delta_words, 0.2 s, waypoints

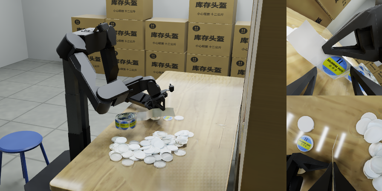R 110 685 1662, 43 90 4, 8 1 -100, 1. L 76 709 1678, 14 0 -99, -71 -70 -10, 61. Camera 792, 0 34 94, 100 0 0

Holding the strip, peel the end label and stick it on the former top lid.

R right 1 tipaway 0 close 1 L near 8 tipaway 0 close 1
